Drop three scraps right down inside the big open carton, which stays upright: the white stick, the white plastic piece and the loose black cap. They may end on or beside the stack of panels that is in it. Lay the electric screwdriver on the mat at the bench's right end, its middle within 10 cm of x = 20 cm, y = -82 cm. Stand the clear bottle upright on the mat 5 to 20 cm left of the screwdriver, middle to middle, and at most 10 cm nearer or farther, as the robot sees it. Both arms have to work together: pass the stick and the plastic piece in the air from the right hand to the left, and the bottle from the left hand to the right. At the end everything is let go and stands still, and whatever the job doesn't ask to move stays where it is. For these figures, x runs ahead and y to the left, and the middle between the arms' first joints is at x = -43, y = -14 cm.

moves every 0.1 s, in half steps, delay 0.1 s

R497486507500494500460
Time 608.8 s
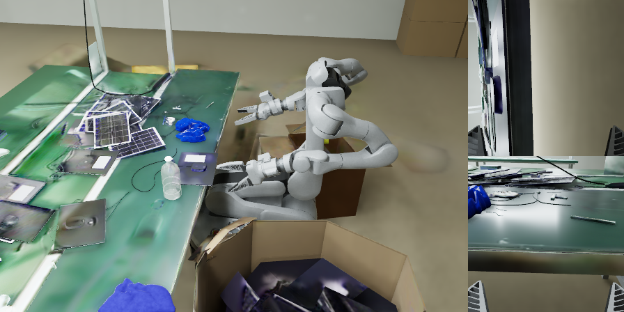C534 R503760726407534513513499599119e662712740 L486763596408538512538592493119e650724584

R494472511500488500460
R495454519500480498460e524478472
R493438523498474498460e522486470
R492432540500470498460
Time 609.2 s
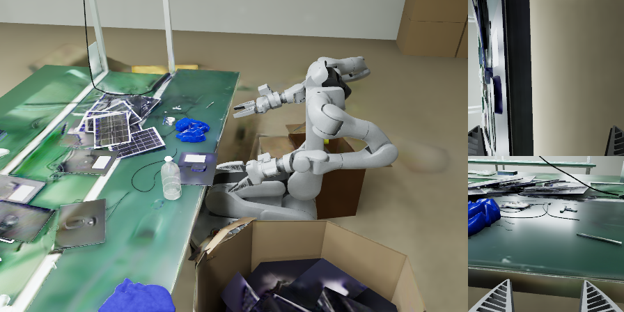C534 R500751728406533501501499600056e663709740 L486763596408538512538592493119e650724584

R485430547500464498482
R477456552500462498500e453526553
R468480555500460498500e429552565
R455488563500462500500
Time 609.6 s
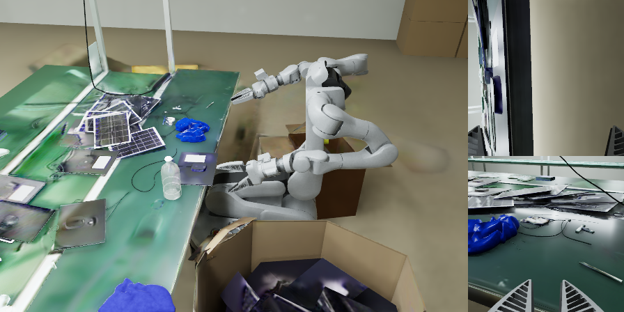C534 R497740736409534476474500597026e658708746 L486763596408538512538592493119e650724584

R449492564500460502500
R449496562500460502500e379520581
R448500560500460502500e367512574
R446492561503460504500
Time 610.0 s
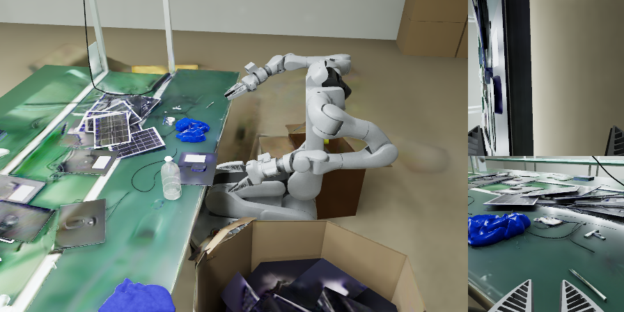C534 R489741748420534451449502586026e637713762 L486763596408538512538592493119e650724584

R444494561505458503500
R447494554505462503500
R449486552505466503500
R455496535505476503500
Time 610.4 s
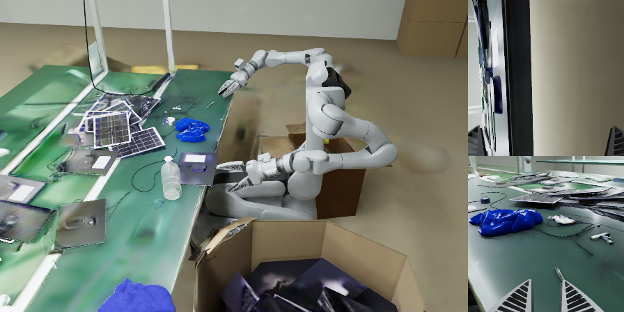C534 R482744758436534431428504569026e611710772 L486763596408538512538592493119e650724584

R452488529505484509500e401514513
R454470529506490511500e425506511
R459462526506494511500e445498508
R467454523504496512500e462494506
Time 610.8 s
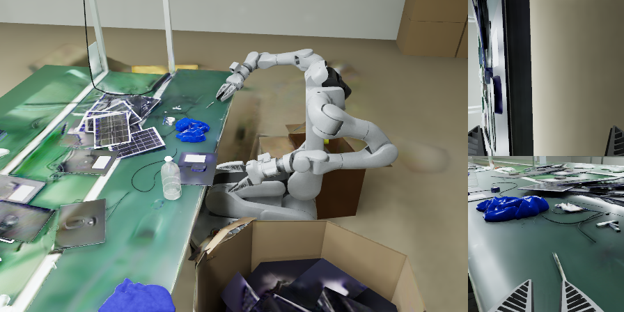C534 R479750760442536427423505563026e599711774 L486763596408538512538592493119e650724584

R474448514504498512500
R488474504501500506500
R498494500
hold
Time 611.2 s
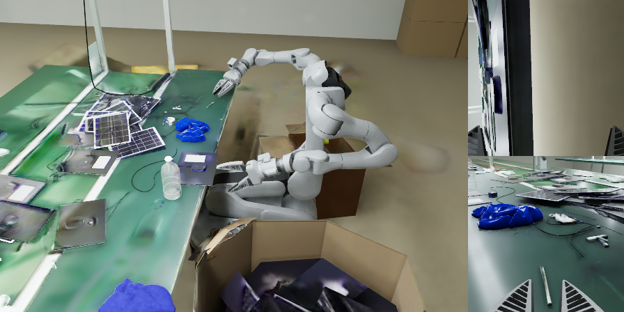C534 R475745762441534427422500563026e594711775 L486763596408538512538592493119e650724584

hold
R490510487500498500496
R480520473
R468522460498496502500
R465526457498496500500e467552483
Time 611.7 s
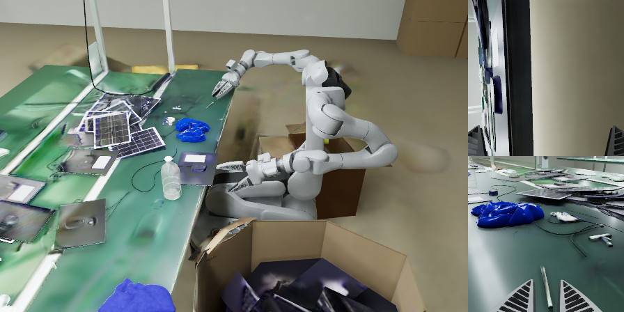C534 R473748759442535426421500562023e593714774 L486763596408538512538592493119e650724584

R469514466e471544484
R480508477496498503500
R490510489
R495510495
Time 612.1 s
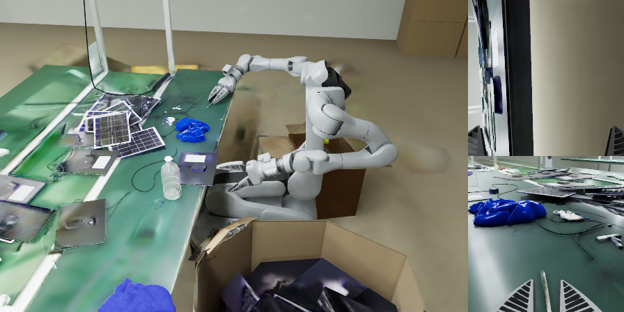C534 R468751753443533425420500560023e589721771 L486763596408538512538592493119e650724584

R498512498
R500514500
R502510500
R502506500
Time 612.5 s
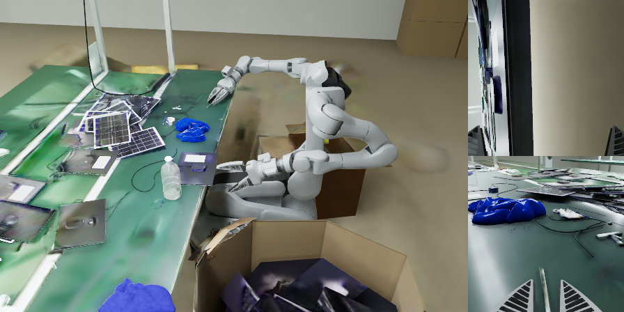C534 R468753753443533425420500560023e588722771 L486763596408538512538592493119e650724584

R502506500
R502506500
R502504498
R502504498
R502504498
R500504500
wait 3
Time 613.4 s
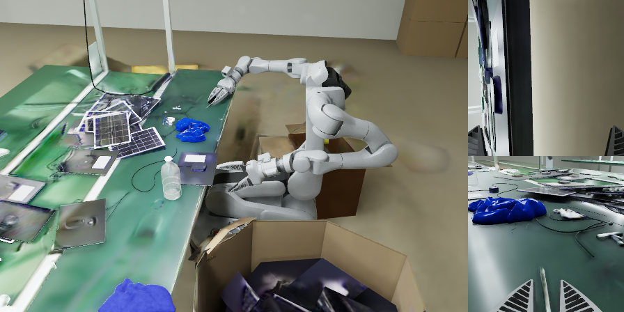C534 R468753753443533424420500560023e588723771 L486763596408538512538592493119e650724584

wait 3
R500502500
R500500500
R500500500500500500483
R500500500500500500483
R500500502500500500494
hold
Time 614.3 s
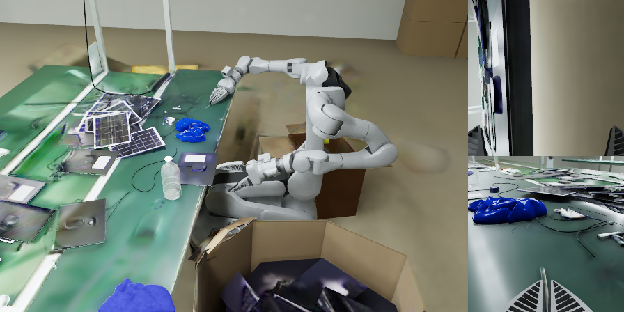C534 R468753753444533424420500560004e588722771 L486763596408538512538592493119e650724584

hold
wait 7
R501478496 L498486500500504502460
R503454491500502500500 L496472501503508504460
R502422469500504500500 L493458507503514508460e492488420
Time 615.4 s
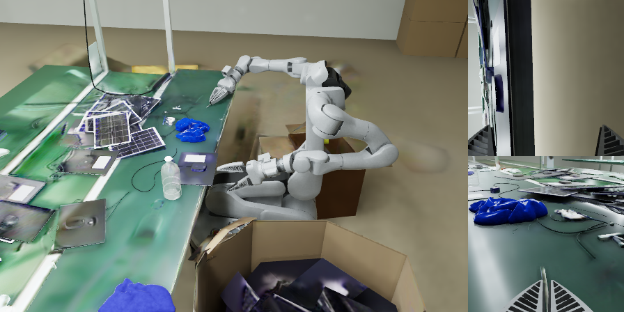C534 R468750753443533424420499560004e589721771 L486761595408538514537593493088e650724582

R506414447502504498500 L492454511503516510460e489484413
R512450405503504493500e555482500 L490446514505522509466
R513484371499504490500e551532486 L486440516505524509489
R514500352497506490500 L476438528506528513500
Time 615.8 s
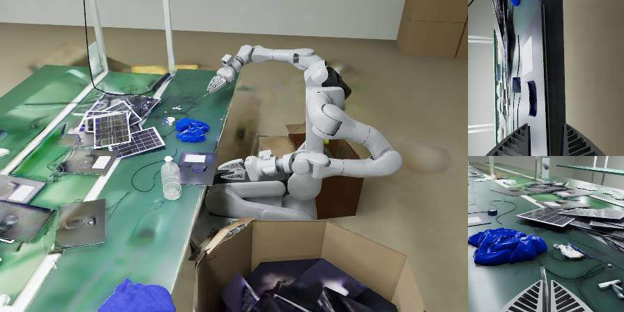C534 R466731738439533427422496563004e598713773 L484749597409530528529595493031e646722565

R511502355497506492500 L469440535506528513500
R506498362497506496500 L461442540506528515500
R503486360498506498500e503528491 L458444545506530515500
R501482360e489522494 L452452548506528515500
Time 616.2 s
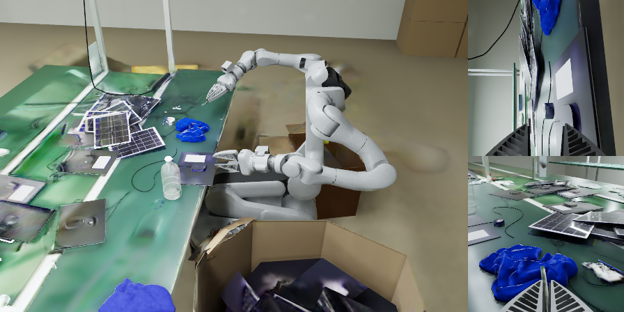C534 R467731714437534430426499567004e603718772 L478739603413521544520598493031e636726552

R498472361498504502500 L449460552506526513500
R496468363500506502500 L447462554508526513500
R500474361500504502500 L447462552506526513500
R496476363502504502500e438436521 L451462550506524513500
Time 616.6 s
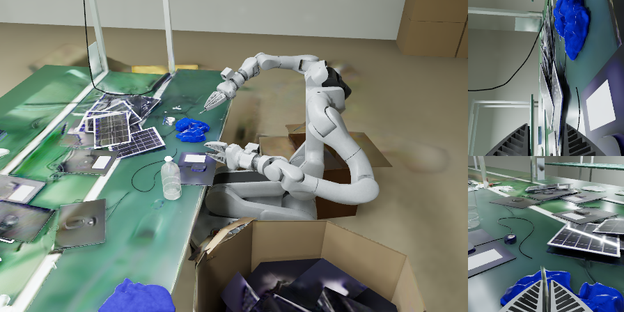C534 R466728687434533433429501571004e598718772 L469732613421511560511599496031e618732540

R490470364e409458515 L454462547506522513500
R478452368503504508500 L461470538504518512500
R468438353502506512500e323600437 L466474529503514510500
R470436328501502510500e299614402 L473478524503512508500
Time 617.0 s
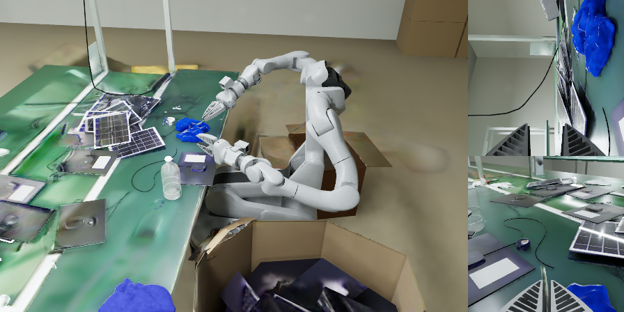C534 R462731666431536438434504575004e580718769 L460727622430503572503600499031e599735534

R478432311502496512500e296594379 L479480519503510506500
R486432354500494512500e353550398 L488486512501506504500
R491450410497496509500 L495492505
R496480462
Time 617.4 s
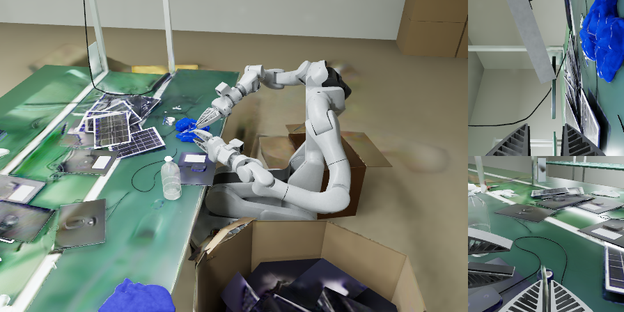C534 R459723639429533438434500575004e555732755 L457724625434501575500600500031e592735532

R500490486
R500498500
hold
hold
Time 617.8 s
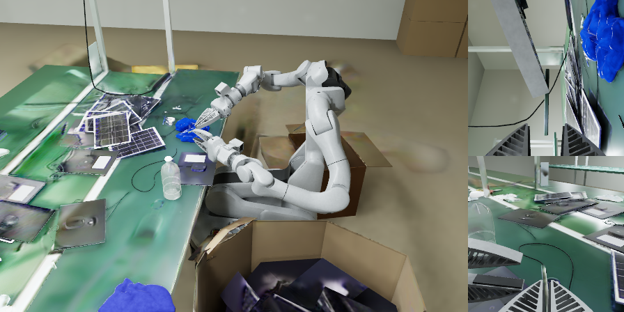C534 R459722637430533437433500575004e552733752 L457724625434500575500600500031e591735532

hold
L491500509500500500495
L481500521500500500495
L468500527
L462498530
L467496525
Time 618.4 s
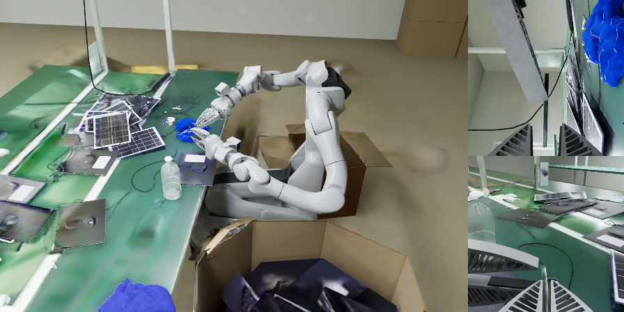C534 R459722637429533437433500575004e552733752 L454724630434500575501600500026e587737533

L472496518
L483498509500498500474
L492500499500498500474
L495502497498498500492
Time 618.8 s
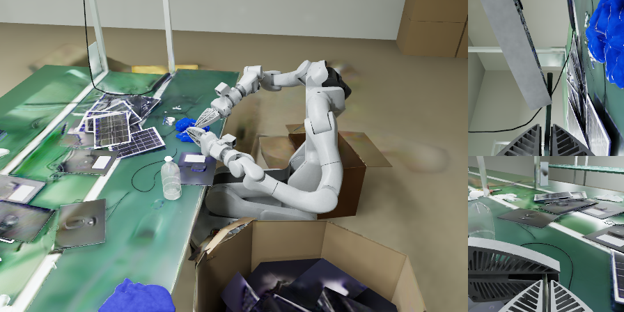C534 R459722637429533437433500575004e552733752 L450724634434500575501600501007e581738534

hold
hold
L498498498
hold
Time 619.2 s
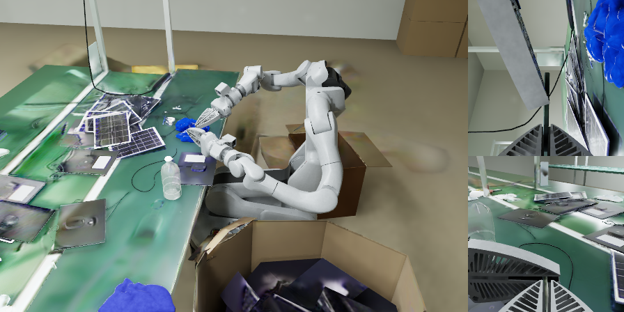C534 R459722637429533437433500575004e552733752 L450724634434500575501600500004e581738534

hold
hold
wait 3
R500500500500500500523
R500500500500500500523
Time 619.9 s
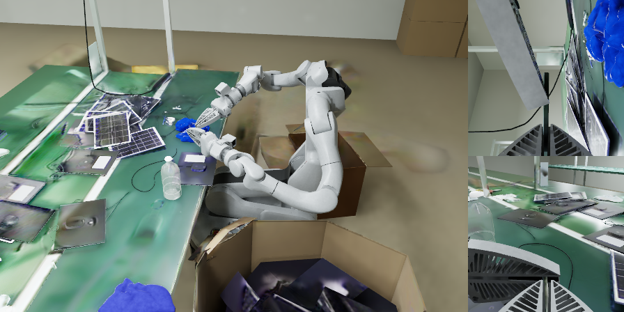C534 R459722637429533437433500575008e552733752 L449724634433500575500600500004e581738534

R500500500500500500515
L503502504
L503502504
L503502504
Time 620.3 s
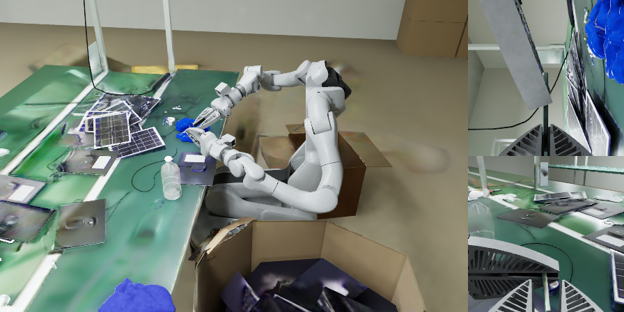C534 R459722637429533437433500575025e553733752 L449724633433500574500600500004e581738534

hold
R515496516
R529490534
R523496571500510498500 L507504477500496498497
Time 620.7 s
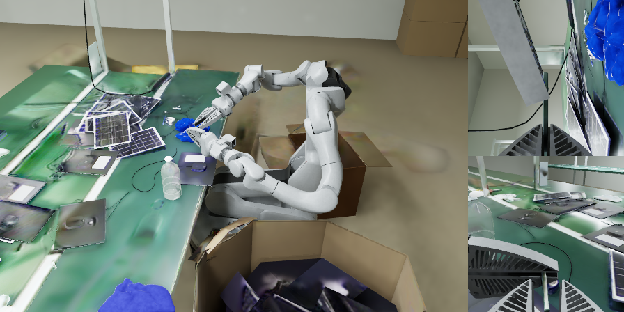C534 R460721640429533437434499575025e555732754 L449724634433500575500600500004e582738534

R511504601500518498500 L514506456497492494497
R490516623502526498500 L531514425496484488497
R479528629502530498500 L542520401494478487497
R471528632502532498500e583486530 L555532391493476483497
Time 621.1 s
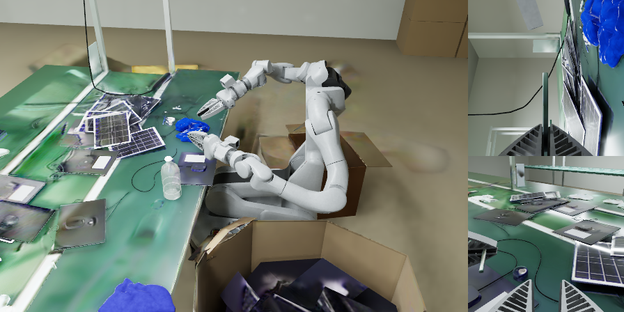C534 R461720660421532447444500583025e569726765 L452724621427504569503600497004e592736533

R471530632501530496500e575498517 L560536386493474481497
R473534629499530494500 L562540386493474481497
R473534629499530496500 L564540385495472481497
R471534630499532496500e547526491 L566538385495472481497
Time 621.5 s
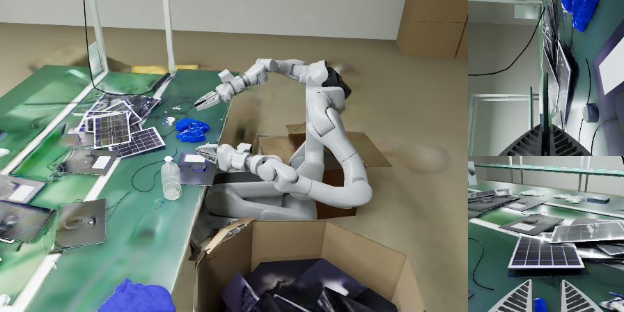C534 R454722686412533465463499593025e582725769 L463728598417516554515599494004e615730537

R471534632499532496500e532538483 L566536383493472481497
R468530628498534498500 L565536381493472481497
R466534628500538498500 L566536383493472481497
R464536611500544498500 L566536383493472481497
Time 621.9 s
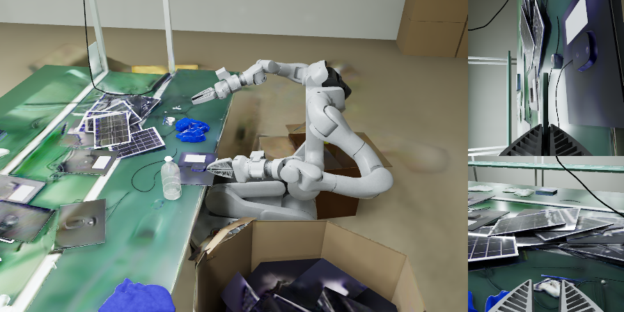C534 R447729716407535490490500599025e587730767 L477734570410530533529595493004e636720547

R461540595498548500500 L564534385493472481497
R459520577499546504500 L564532383493472481497
R459516565498534510500 L565532381491472483497
R471498537499522508500 L540522427496484488497
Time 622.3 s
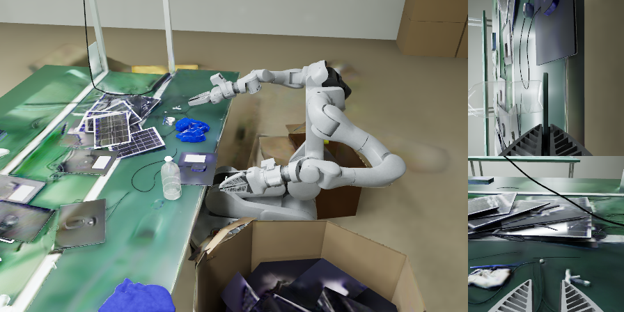C534 R442739731408536516517500599025e583737762 L487739550410540516540592494004e646712554

R491498509498514498500e411682216 L516512473499494494497
R487514510499516496500e419680215 L529514449497488492497
R485556522495522493500e439652236 L552522401494476487497
R487590524492520489500e470598298 L565530377491470483497
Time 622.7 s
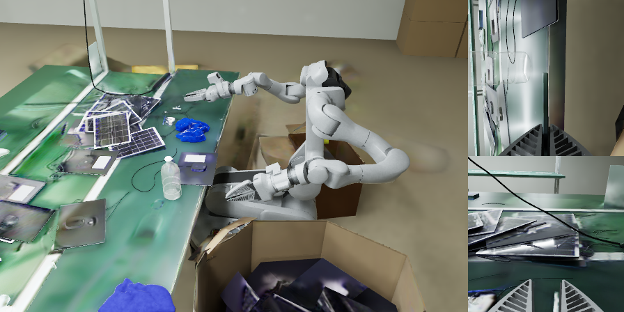C534 R437736735408529525525497597025e577752743 L495742535412547504546588496004e650707558

R487594510490510489500e496550375 L565530377491472483497
R491552493491500495500 L564530375491472483497
R496512501 L566530375493470483497e505498509
R498500502 L564528383493472483497e501506506
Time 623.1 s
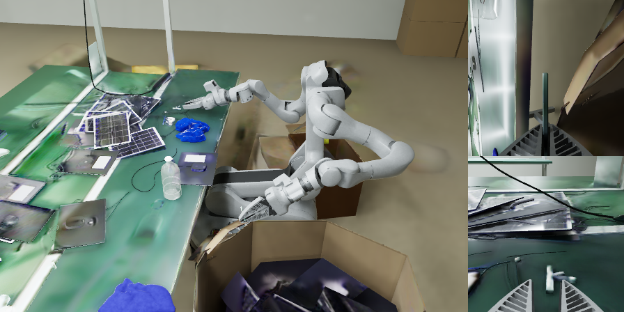C534 R435748736410535527529500596025e575761724 L505747514417555487555583500004e653703561

Re494506473 L555522391494474485497
Re491506469 L540516417494480489497
R501500496 L530512443495486493497
L518506471497494496497
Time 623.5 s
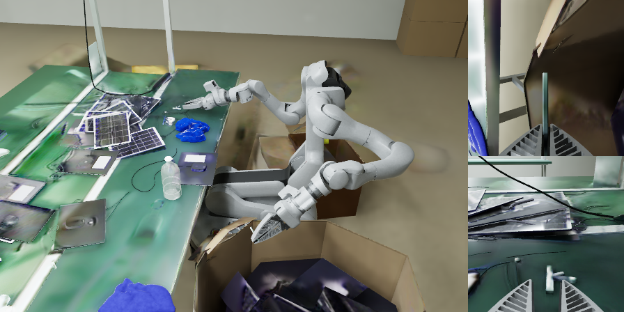C534 R435748736410535527529501596025e575762721 L515751496426561473562578506004e653703561

L508502487e498508500
L503500495e498510500
hold
hold
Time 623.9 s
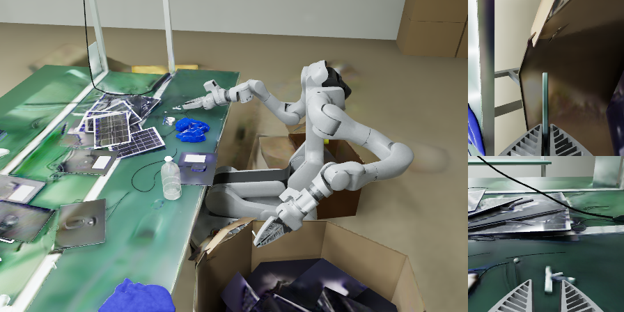C534 R435747736410535527529501596025e575762721 L516752493427562471563578506004e652704561

hold
hold
hold
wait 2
R481508507500500500494 L500500500500500500540
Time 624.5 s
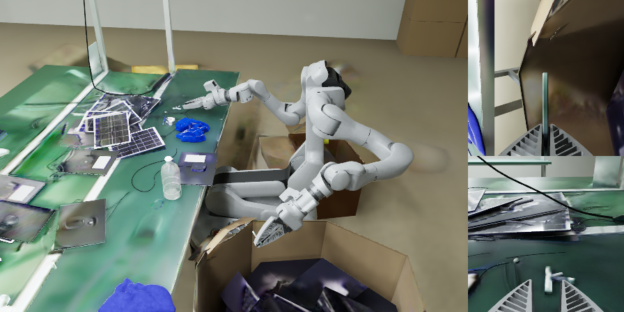C534 R435747737410535527529501596025e575762720 L516752493427562471563578506004e652704561

R464514513500500500494 L500500500500500500540
R456514515 L500500500500500500540
R456512515 L500500500500500500523
R469508509 L500500500500500500514
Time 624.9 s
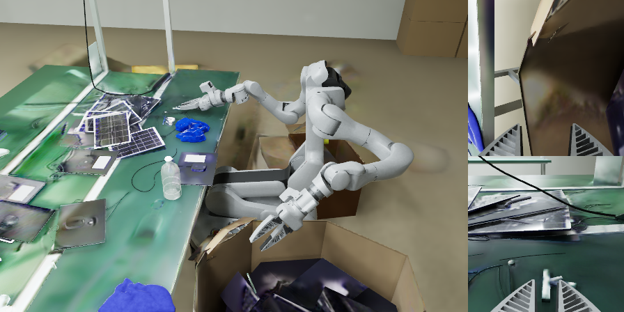C534 R429751739410535527529500596020e573761722 L516752493427562471563577506050e652704561

R482506505 L500500500500500500506e498512502
R492506499e497502490 Le498514502
R496508499e500504488
R499510496
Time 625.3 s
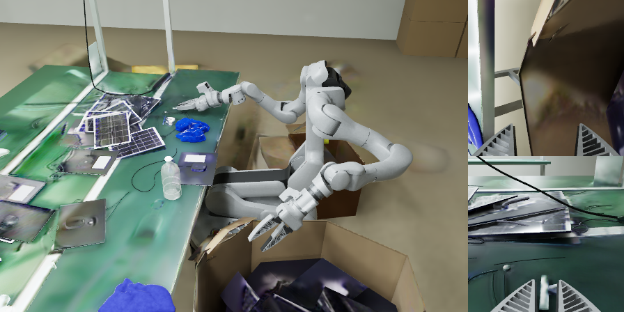C534 R426752740410534527529500596020e572761722 L516752493427562471563578506059e652705561

R500506500
R498502502500500500480
R498502502500500500480
R500502502500500498493
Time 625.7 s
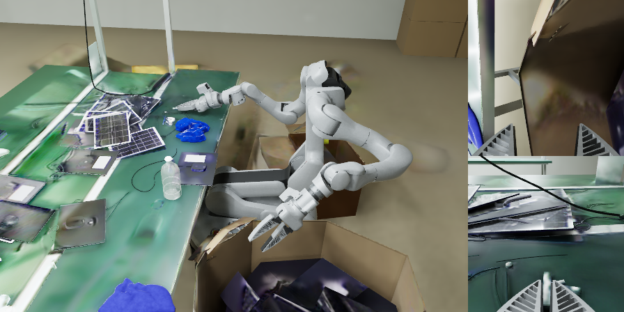C534 R426753740410535527529500596007e572761721 L516752493427562471563578506059e652705561

R500502502500500498493
R500502500500500500493
hold
hold
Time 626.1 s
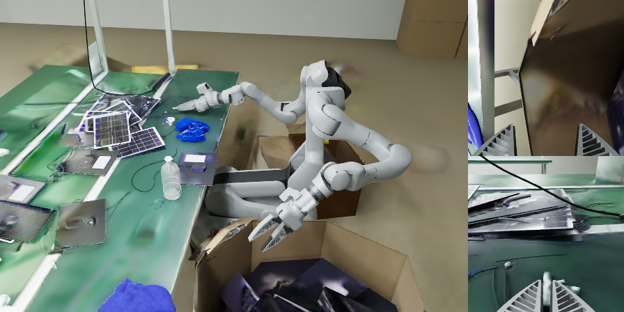C534 R426753740410535527529500596007e572761722 L516752493427562471563578506059e652705561

hold
hold
hold
hold
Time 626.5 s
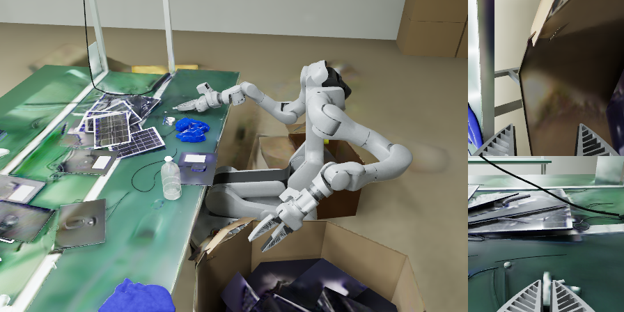C534 R426753740410535527529501596007e572761722 L516752493427562471563577506059e652705561

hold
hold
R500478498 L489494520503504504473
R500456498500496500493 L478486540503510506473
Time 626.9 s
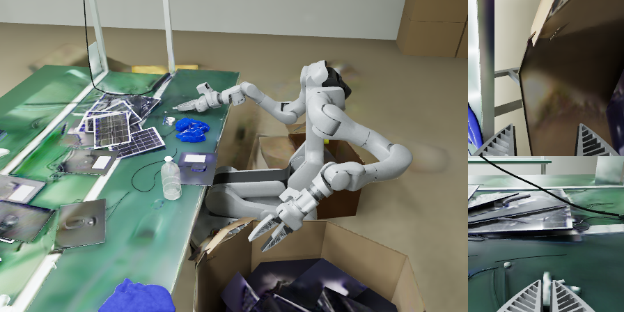C534 R426753740410535527529500596007e571760722 L516752493427562471563578506052e652706561

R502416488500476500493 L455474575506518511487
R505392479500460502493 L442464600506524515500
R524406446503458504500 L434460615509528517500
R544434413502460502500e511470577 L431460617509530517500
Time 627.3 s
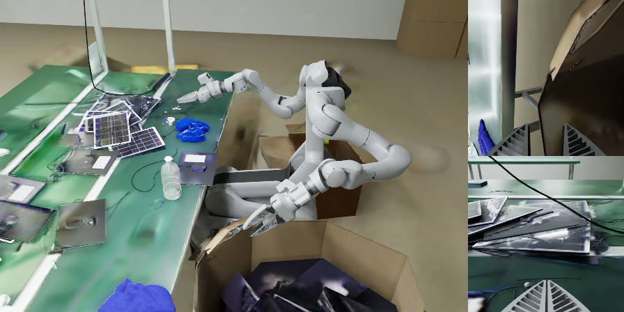C534 R428737734407535506507501600000e566756731 L507746511418556485556583501031e651707561

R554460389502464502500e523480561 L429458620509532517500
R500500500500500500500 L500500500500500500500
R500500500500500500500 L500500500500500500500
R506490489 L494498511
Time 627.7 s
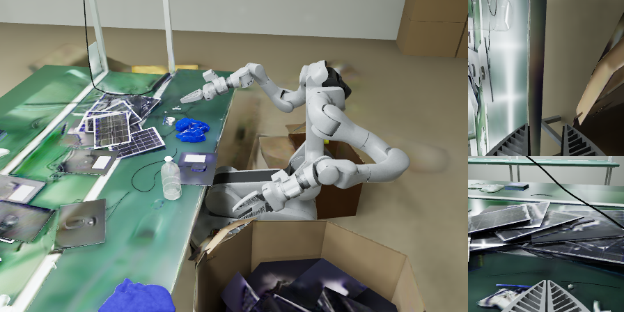C534 R432735723407536495495501600000e568753738 L501743519415552493553585499031e650709559

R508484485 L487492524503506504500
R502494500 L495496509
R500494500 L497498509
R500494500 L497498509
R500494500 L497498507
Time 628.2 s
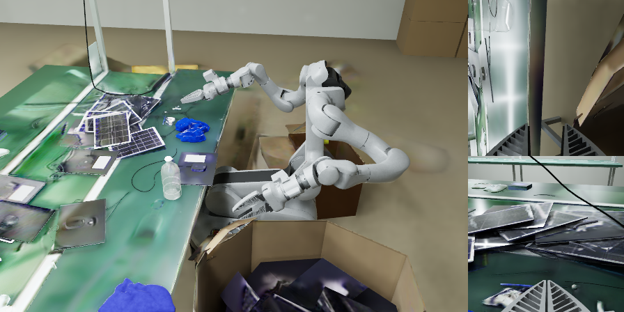C534 R433734721407536493493500600000e568753738 L500743521414551495552586498031e650709559

R500494500 L497498505
R500496500 L499498504
hold
hold
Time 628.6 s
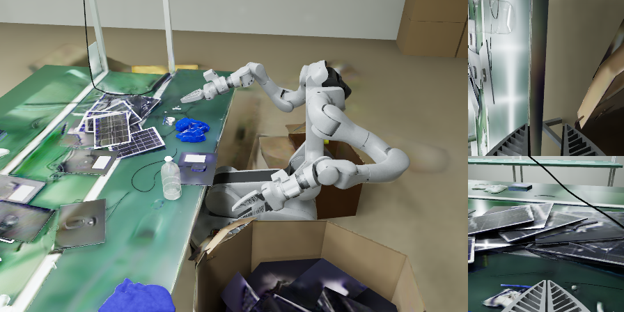C534 R433733722407535493493501600000e568753738 L500742522414551496551586498031e650709559

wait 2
R501506510500506500526
R503512520500510500526
R503516520500510500520e525498519
R504516524500512500500e528494528
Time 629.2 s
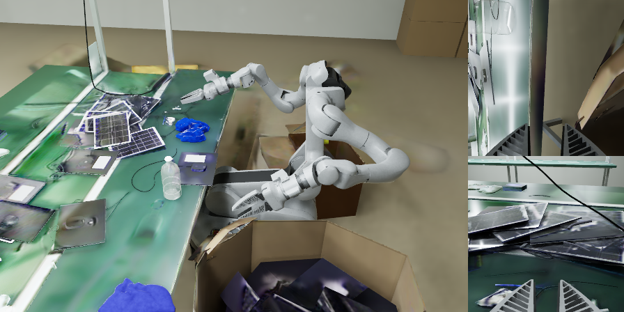C534 R434734724406535497497501600023e569754738 L500742522414551496551586498031e650709559

R504522528502514500500
R504524528500514498500
R506522525500512498500
R505520521500510500500e519504503
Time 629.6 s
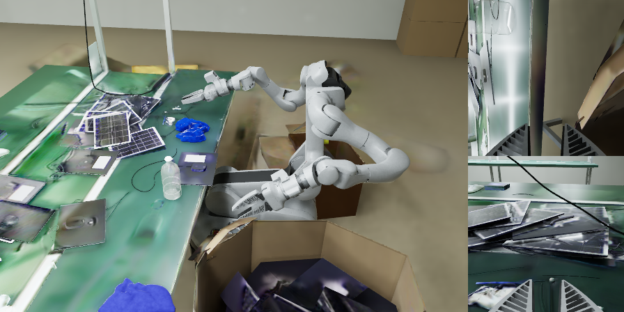C534 R434737729406535505506500600025e573754740 L500742522414551496551586498031e650709559

R502516516500508500500e517502508
R502516516500508500500
R502518516500508500500
R502520516500506500500
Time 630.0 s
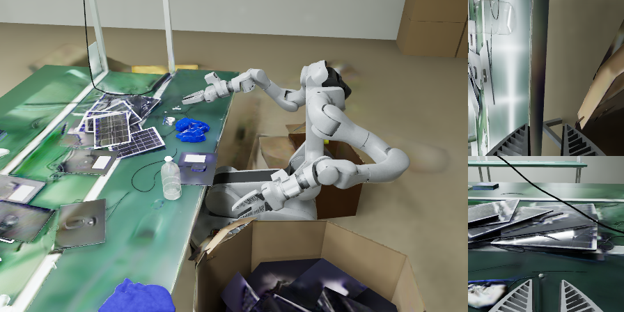C534 R435739732407535510511501599025e575754740 L500742522414551496551586498031e650709559

R504518512500506498500
R503518510
R501518508500504498500
R501516510500504500500
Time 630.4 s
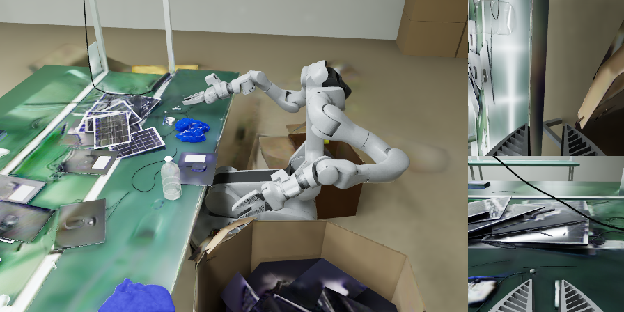C534 R435741734407535513514501599025e577755739 L500742522414551496551586498031e650709559

R501514510500506500500
R503514506
R501512506
R501514506e506508485
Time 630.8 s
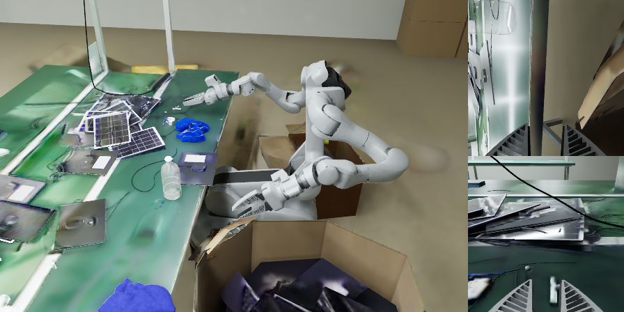C534 R435743736407535515516501599025e578756738 L500742522414551496551586498031e650709559

R501516506e506510485
R503516504
R503514506
R501514508
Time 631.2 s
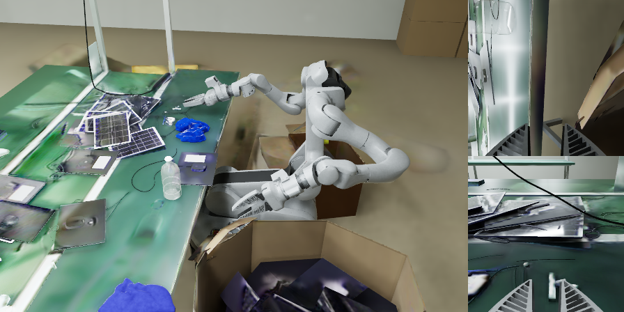C534 R436745736407535515516501599025e579757737 L500742522414551496551586498031e650709559

R501514510
R501514510
R501512508e504506489
R501508508e500506488
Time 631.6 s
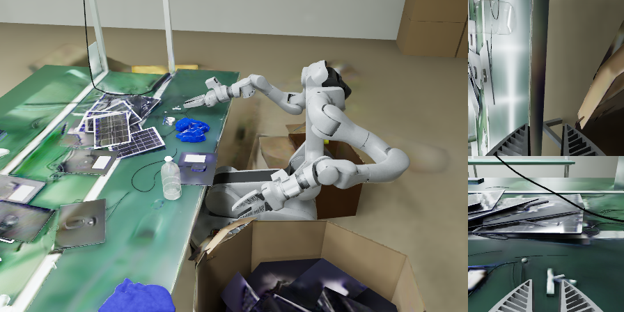C534 R436746737407535515516501599025e580757737 L500742522414551496551586498031e650709559

R502508502
R502504502
R500504502
R501504504
